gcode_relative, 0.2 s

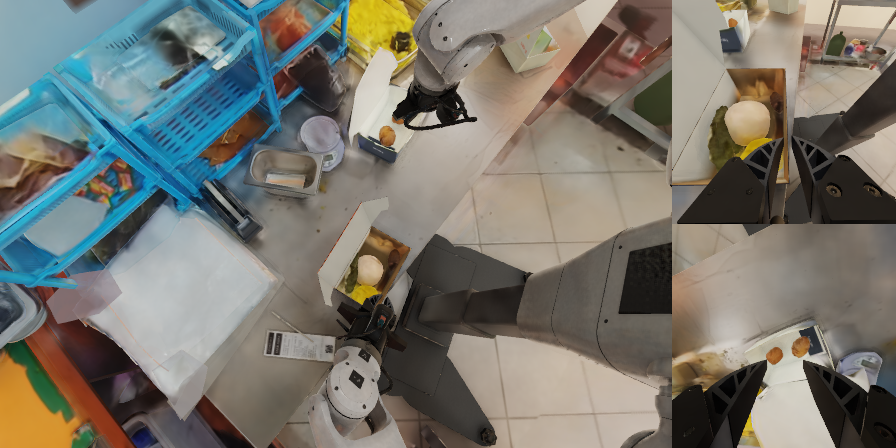R 404 -286 173, 3 -22 -97, 53 83 -17, 43. L 305 118 60, -9 -70 -70, -99 12 1, 20. Camera 392 191 770, 11 -26 -96, -91 -41 1

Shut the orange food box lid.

T1 G91 G1 X0.0 Y0.0 Z0.0 A0.0 B0.0 C0.0 S44.3
T2 G91 G1 X12.8 Y14.8 Z33.6 A1.0 B-0.3 C-0.2 S19.5
